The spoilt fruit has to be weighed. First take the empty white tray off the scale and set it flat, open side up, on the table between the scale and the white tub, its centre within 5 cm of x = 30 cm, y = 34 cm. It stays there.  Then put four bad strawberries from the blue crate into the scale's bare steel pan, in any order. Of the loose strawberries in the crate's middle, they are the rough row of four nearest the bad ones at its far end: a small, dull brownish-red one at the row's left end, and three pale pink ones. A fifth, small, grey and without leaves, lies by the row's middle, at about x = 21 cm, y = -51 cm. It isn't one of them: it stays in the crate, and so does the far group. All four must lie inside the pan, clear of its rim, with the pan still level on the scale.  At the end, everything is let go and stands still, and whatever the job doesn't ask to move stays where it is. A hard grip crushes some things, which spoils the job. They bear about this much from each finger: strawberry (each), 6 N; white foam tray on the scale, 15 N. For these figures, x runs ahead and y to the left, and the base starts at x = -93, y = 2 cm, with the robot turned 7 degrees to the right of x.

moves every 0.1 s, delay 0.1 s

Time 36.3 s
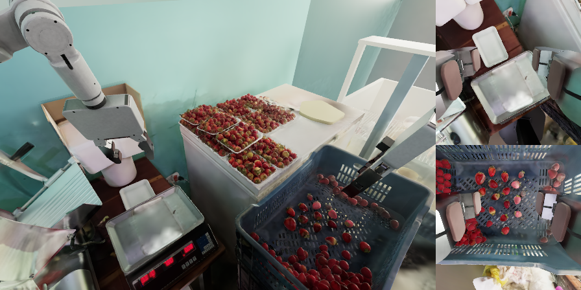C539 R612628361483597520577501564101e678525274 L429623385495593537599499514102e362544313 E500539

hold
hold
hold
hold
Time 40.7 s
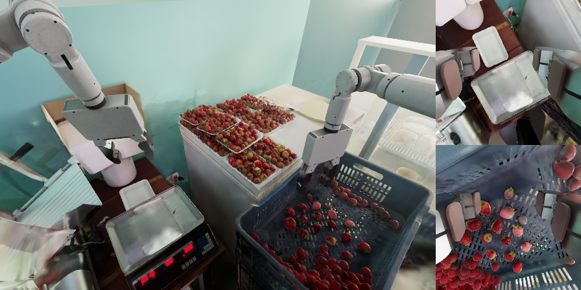C539 R600671393506600498595495529101e624545321 L429623385495593537599499514100e362544312 E500539

hold
hold
hold
hold
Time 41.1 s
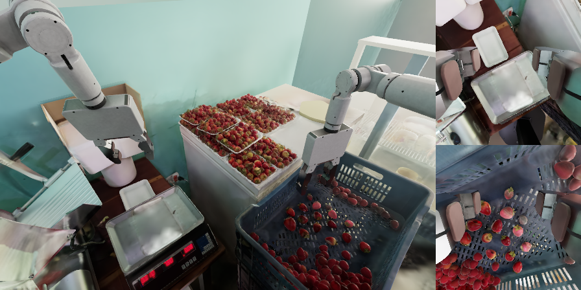C539 R600671393506600498595495529101e624545321 L429623385495593537599499514102e362544312 E500539

hold
hold
hold
hold
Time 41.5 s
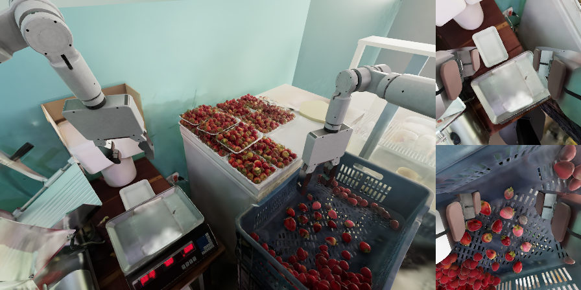C539 R600671393506600498595495529101e624545321 L429623385495593537599499514100e362544312 E500539

hold
hold
hold
hold
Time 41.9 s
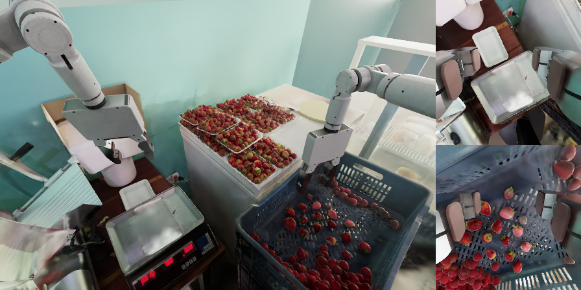C539 R600671393506600498595495529101e624545321 L429623385495593537599499514102e362544312 E500539

hold
hold
hold
hold
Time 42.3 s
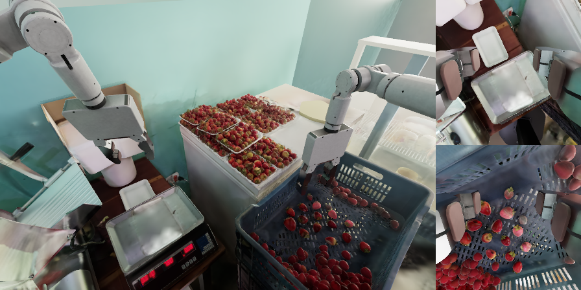C539 R600671393506600498595495529101e624545321 L429623385495593537599499514101e362544312 E500539

hold
hold
hold
hold
